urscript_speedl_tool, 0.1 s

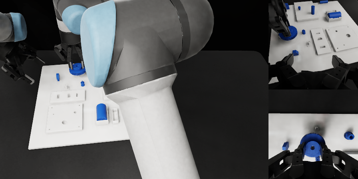R -202 633 775, 0 100 -1, 99 0 13, 31. L -323 611 701, 70 71 -9, -13 0 -99, 85. Camera 697, 1 70 71, 100 -1 0

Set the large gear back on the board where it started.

speedl(in_tool([0.017, 0.067, -0.087, 0.00, 0.00, 0.00]), a=5) # right
rq_move(255) # right
speedl(in_tool([0.000, 0.000, 0.000, 0.00, 0.00, 0.00]), a=5) # left
rq_move(1) # left
